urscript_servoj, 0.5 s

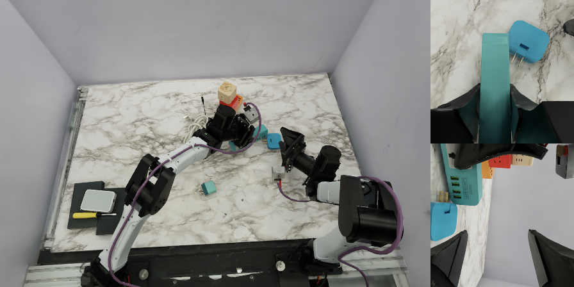R joints -12 99 25 56 -54 -105, 400 -270 108, 72 67 -18, 13 12 98, 79. L joints -40 145 112 4 25 5, 454 -174 42, 32 -84 -45, -90 -41 13, 31. Camera -3 -21 889, 45 -1 -89, -6 -100 -1
servoj([-0.2127, 1.7218, 0.4366, 0.9747, -0.9368, -1.8393]) # right
rq_move(29) # right
servoj([-0.7054, 2.5309, 1.9533, 0.0711, 0.4414, 0.0812]) # left
rq_move(167) # left

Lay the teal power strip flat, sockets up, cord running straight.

servoj([-0.2127, 1.7218, 0.4366, 0.9747, -0.9377, -1.8394]) # right
servoj([-0.6924, 2.4723, 1.9429, 0.0721, 0.6049, 0.0984]) # left
rq_move(255) # left
